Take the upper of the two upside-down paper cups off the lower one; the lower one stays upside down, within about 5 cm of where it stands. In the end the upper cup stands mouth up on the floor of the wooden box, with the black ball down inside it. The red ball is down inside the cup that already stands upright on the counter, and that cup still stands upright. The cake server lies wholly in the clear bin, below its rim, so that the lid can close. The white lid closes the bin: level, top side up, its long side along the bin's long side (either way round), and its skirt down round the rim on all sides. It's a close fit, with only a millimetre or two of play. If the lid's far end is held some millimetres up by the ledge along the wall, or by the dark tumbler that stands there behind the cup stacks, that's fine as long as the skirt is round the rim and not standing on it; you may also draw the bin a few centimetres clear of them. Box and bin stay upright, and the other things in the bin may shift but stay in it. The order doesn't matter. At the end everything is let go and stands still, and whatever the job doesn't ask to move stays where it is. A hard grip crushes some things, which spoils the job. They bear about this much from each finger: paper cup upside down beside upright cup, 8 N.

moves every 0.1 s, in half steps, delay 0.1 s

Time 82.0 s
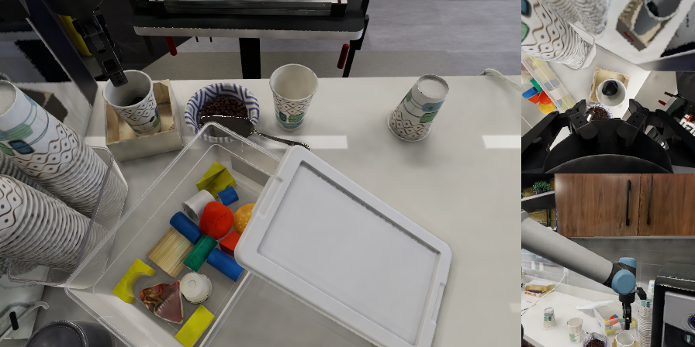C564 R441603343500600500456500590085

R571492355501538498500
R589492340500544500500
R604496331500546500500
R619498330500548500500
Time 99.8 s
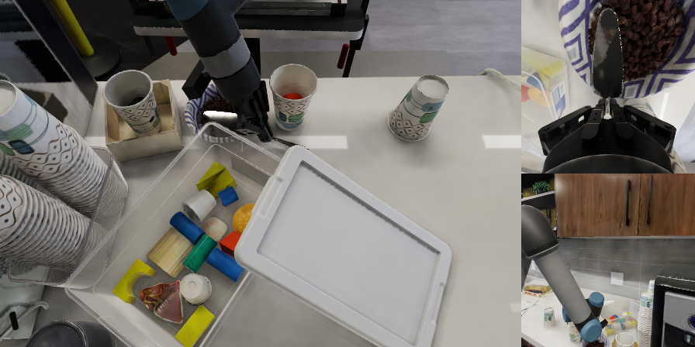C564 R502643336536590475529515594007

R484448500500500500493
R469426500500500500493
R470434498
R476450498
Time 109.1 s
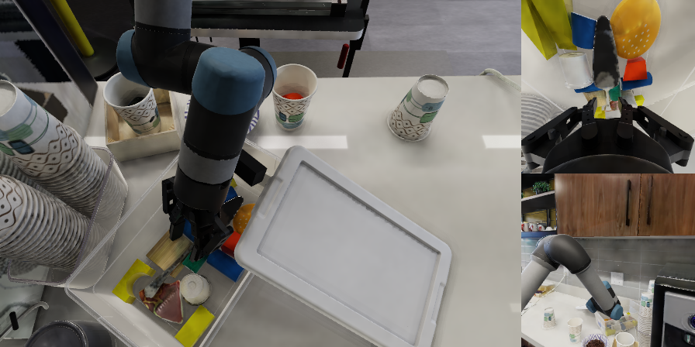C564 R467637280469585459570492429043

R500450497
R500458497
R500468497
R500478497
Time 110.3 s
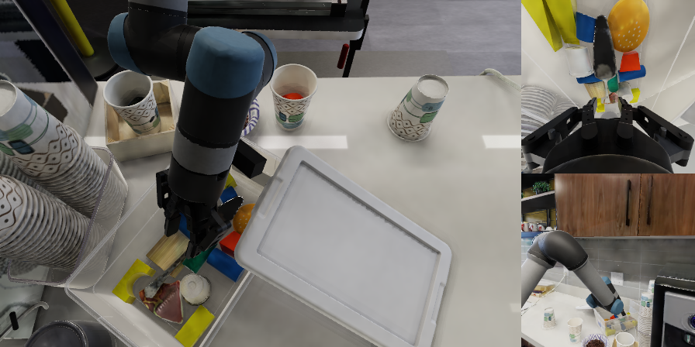C564 R467630280469585458570492429043

hold
R506488502503494503500
R522454511513480509500
R542406525527460515500
R563360546539442522500
R576328565546428526500
R580324576547426525500
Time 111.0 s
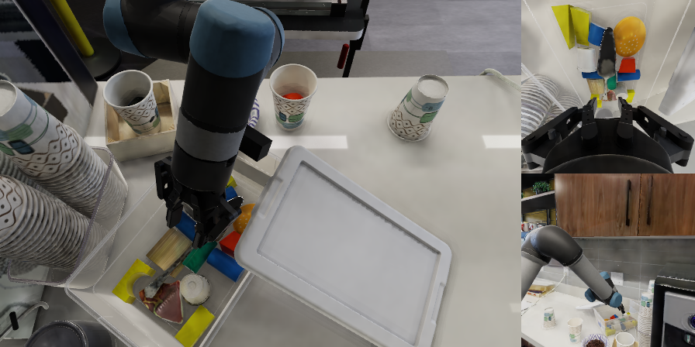C564 R471621282469587462580502439043

R568352571540436521500
R548396554528456513500
R530438536516472509500
R516468519509486505500
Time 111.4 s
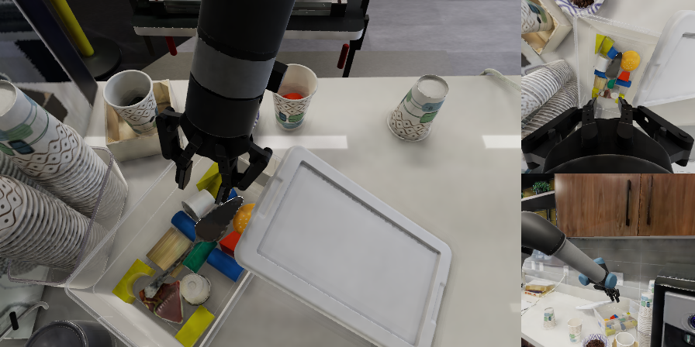C564 R479603290471591469592517464043

R508484509503494503500
R505492504
R502496501
hold
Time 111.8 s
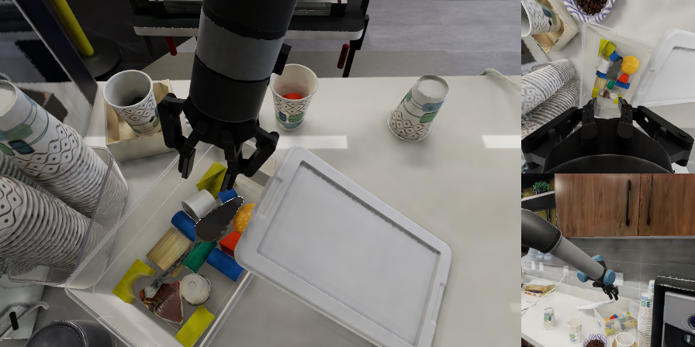C564 R481600292471591470593520468043

hold
R507504498504496501500
R525510490512486502500
R552518479522472505500
R585530468535454506500
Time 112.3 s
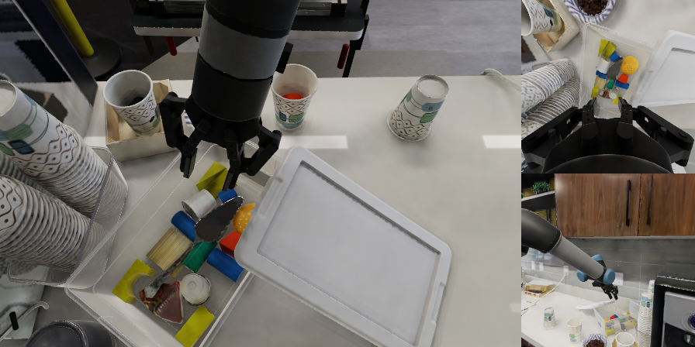C564 R482600291471591471593521471043

R620542458548436509500
R653550457559418511500
R681556460569404512500
R702558470575394511500
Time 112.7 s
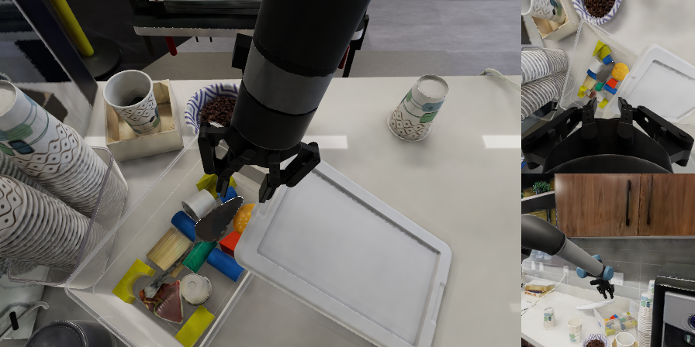C564 R495604287473594481596527499043

R716558484579388512500
R718554500580386511500
R714550514577390511500
R698544527573396507500
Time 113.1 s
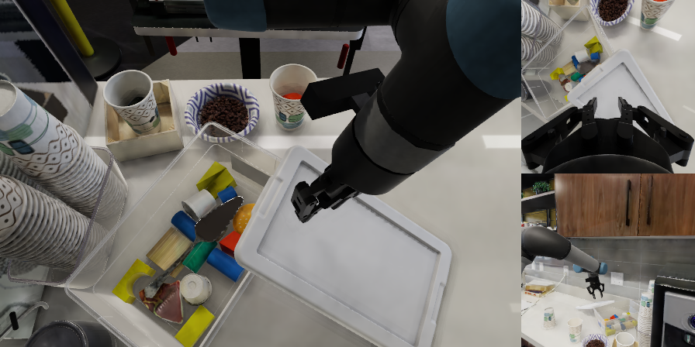C564 R520610284473596499584524549043

R676538534566408506500
R645530534554424504500
R607524528541444504500
R568518519527464502500
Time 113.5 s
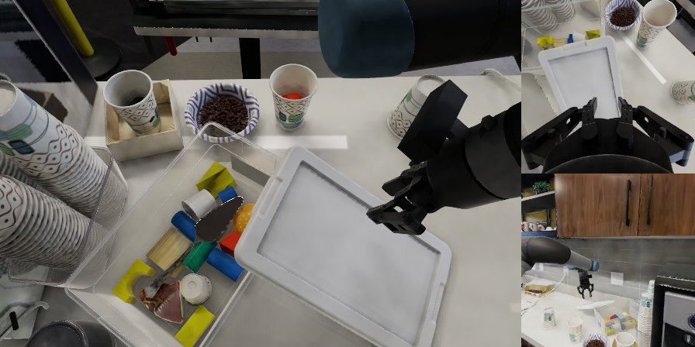C564 R542613288468594514556507582043

R539514513517480501500
R519512506510490501500
R509510502506496500500
R504510501
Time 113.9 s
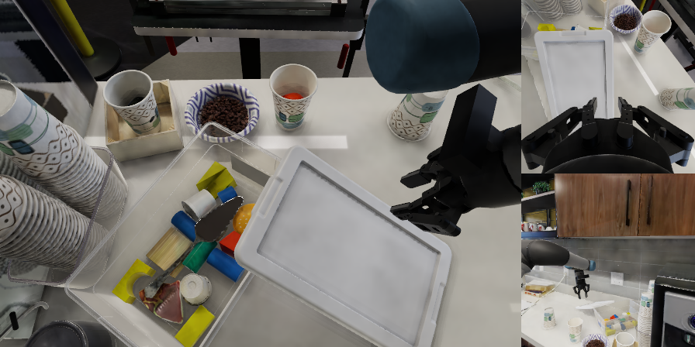C564 R548614289465592518546500589043

R502510501
R500508500
R500506500
hold
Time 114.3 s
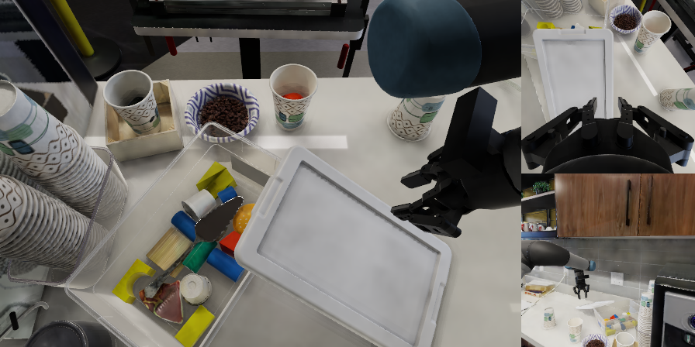C564 R549615290465592519546499589043

hold
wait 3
R490528505
R475582520
R468608531
